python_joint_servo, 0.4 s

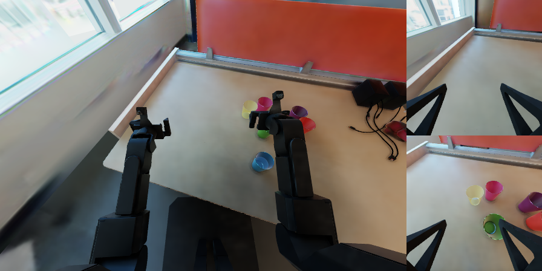R joints -3 4 -2 -107 -5 0 58, 562 -226 177, 79 0 -62, 0 -100 -1, 99. L joints -5 -5 2 105 4 0 -33, 552 236 170, 92 2 -38, 2 -100 -1, 99. Torso joints 32. Base. Camera 217 23 612, 50 1 -86, -1 -100 -2
right.servo_j([-0.050, 0.072, -0.027, -1.867, -0.082, 0.004, 1.015])
right.gripper.move(0.099)
left.servo_j([-0.081, -0.083, 0.031, 1.836, 0.076, 0.005, -0.580])
left.gripper.move(0.099)
torso.move(0.032)
base.move(0.000, 0.000, 0.000)

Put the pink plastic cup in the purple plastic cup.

base.move(0.009, 0.001, 0.005)
